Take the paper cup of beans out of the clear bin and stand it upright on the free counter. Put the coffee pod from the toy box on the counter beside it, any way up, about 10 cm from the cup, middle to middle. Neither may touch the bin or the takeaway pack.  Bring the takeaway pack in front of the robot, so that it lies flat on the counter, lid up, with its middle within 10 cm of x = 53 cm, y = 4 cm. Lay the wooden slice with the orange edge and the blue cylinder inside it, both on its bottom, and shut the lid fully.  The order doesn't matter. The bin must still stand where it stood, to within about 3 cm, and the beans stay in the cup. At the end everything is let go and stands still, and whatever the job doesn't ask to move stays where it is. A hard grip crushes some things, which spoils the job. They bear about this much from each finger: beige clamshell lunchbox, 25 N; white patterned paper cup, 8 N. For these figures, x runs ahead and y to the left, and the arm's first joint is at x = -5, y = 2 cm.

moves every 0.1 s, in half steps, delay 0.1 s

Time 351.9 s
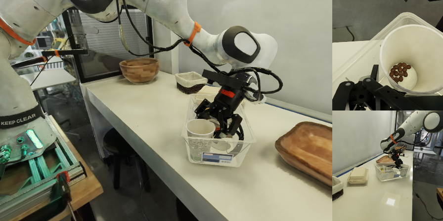C527 R523583362441573466449499586088e456483387

R484504499501502494500
R488500501501502494500
R490496503501502494500
R492496503500502493500
R492496503500502493500
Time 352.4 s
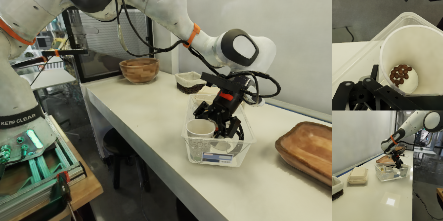C527 R522584362440573466449498586088e456482387

R492496503500502493500
R488496504
R482500503
R481506504
R482512503
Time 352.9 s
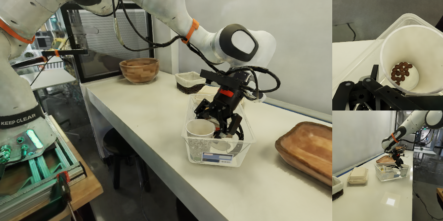C527 R523582362443575466449500586088e455479387

R490512503
R496508501
hold
R506498498
R506498498
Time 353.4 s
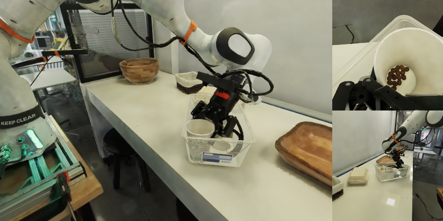C527 R520584362442574466450500586088e454477387

R506498498
R506498498
R506498498
R506498498
R504500499
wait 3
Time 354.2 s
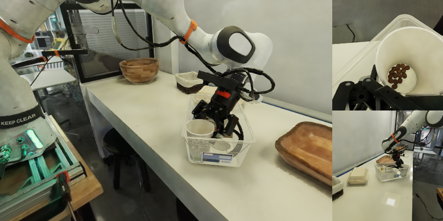C527 R521583362443575466449500586088e454477387

R499502498500502503495
R499504498500502503495
R499504498500502503495
hold
R494494499
R492486499
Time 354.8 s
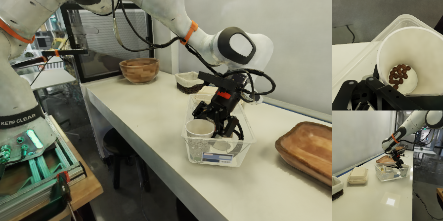C527 R521584362442574466450500586083e455478387

R493468498
R493454498
R494422499
R494394502
R495368504
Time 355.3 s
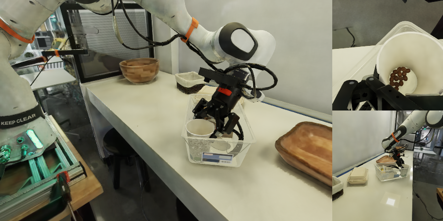C527 R521579361441574466451501587083e454477386

R495354504
R495352504503496500500
R495356504503494500500
R492380503503494500500
R492402503503494500500
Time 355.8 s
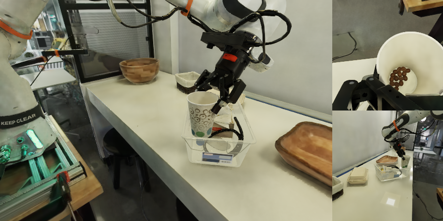C527 R522557362441574467452501588083e451469386

R491438502501494502500
R491466502501494502500
R493484500501494502500
R493490500501494502500
R493490500501494502500
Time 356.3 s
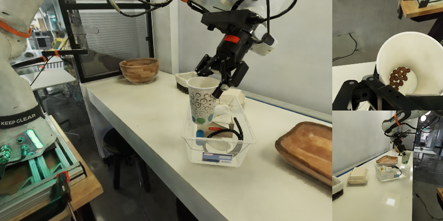C527 R522546362442575468452501588083e449465386

R493490500501494502500
R493490500500494503500
R491490502
R493492500
R493496500
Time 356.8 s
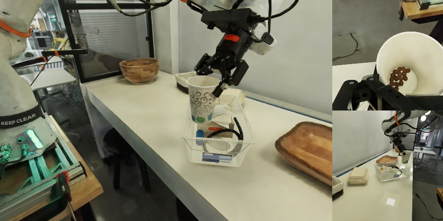C527 R522545362442574466450500587083e448465386

R493498498
R496502498
hold
hold
R503504500
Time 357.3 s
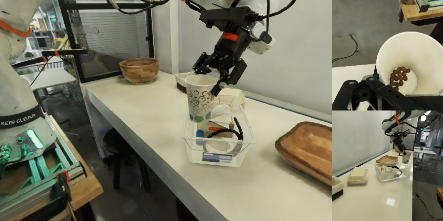C527 R521544362441574466450500587083e448464386

R504502499
R506502501
R506502501
R506502501
R506502501
R488498511503492498500
R472494523503484498500
R448492541504474499500
R426490555506468498500
R422492556506468498500
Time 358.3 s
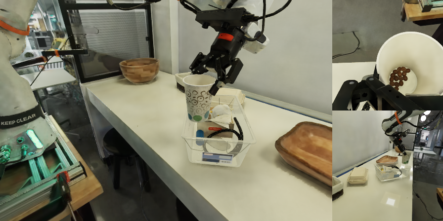C527 R520545364444574464445500584083e445460387

R414500555506466498500
R410508553504464499500
R416514545504466499500
R420526547504464499500
R425534546504462499500
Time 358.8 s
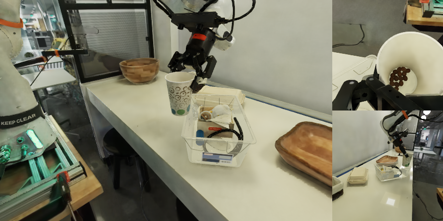C527 R506546376454576453427498568083e431445391

R437534540502466499500
R442544539502464499500
R449552538500464497500
R457548532500468497500
R463556530498466497500
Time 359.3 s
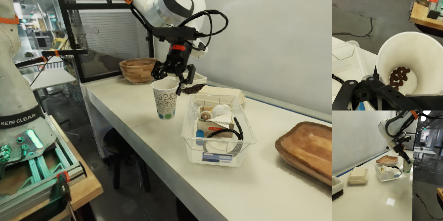C527 R496555385466576444413497550083e422439393

R472564529495464496500
R478558524495470496500
R486562518496480495500
R496560511496488495500
R506558505498494494500
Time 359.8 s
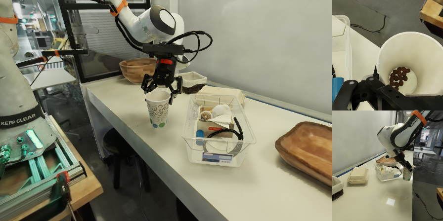C527 R489567390479575437404498529083e420439395

R510556503
R512550503
R515542504
R515536504498504497500
R517530502498504497500
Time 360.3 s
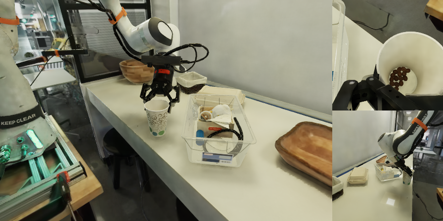C527 R488575390481575436403498526083e423441397

R517528502496504495500
R520528503498506494500
R520528503498506494500
R520524503498506494500
R520518503498506494500
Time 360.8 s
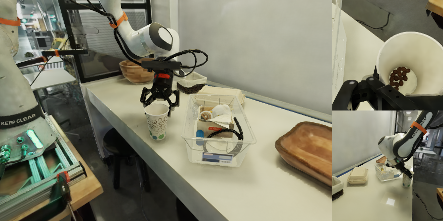C527 R488579390482575436403497525083e425442398

R520512503498506494500
R520508503496506495500
R520506503496506495500
R520506503496506495500
R518506501498506497500
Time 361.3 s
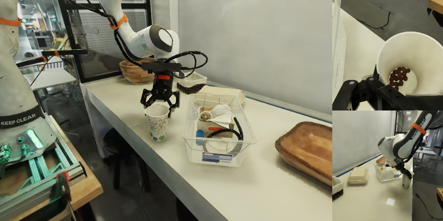C527 R488580390482575436403499525083e426443398

R513506500
R508502497
R502500496
R498496494
R496496495
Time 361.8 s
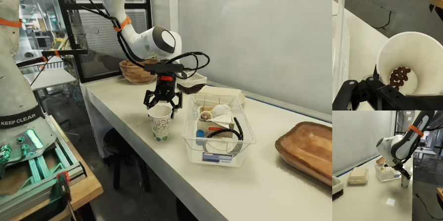C527 R491581391482575436404500527083e427445399

R495496496
R496496501
R497496502
R497498502
R497498502
R497498502
R497498502
R497498502501498502506
R497498502501500502506
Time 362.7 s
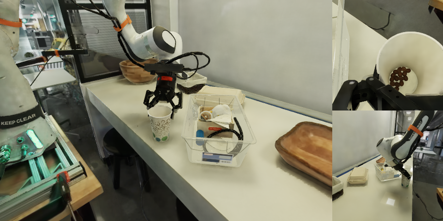C527 R490581390481574435404500528083e428445399

R498498501500500500505
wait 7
R504488519
R510478537
R520454557506500498500
R528434571510498497500
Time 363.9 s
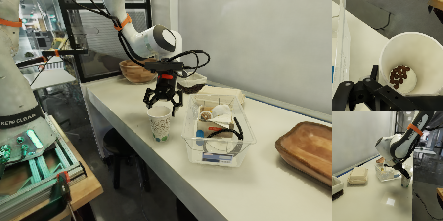C527 R491579392482574435404500528089e427445399

R549432558522496496470
R565436544532494493470
R561454522532496493472
R572468509537496492482
R581480504541494492491
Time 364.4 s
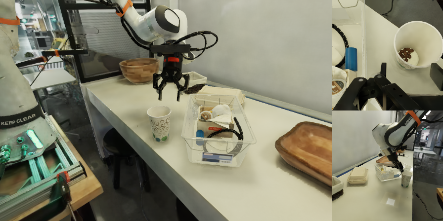C527 R500567402486583446404501527063e423441396

R574490505538494491500
R582490503540492490500
R588490507542492489500
R579492508536492488500
R586494505538492487500
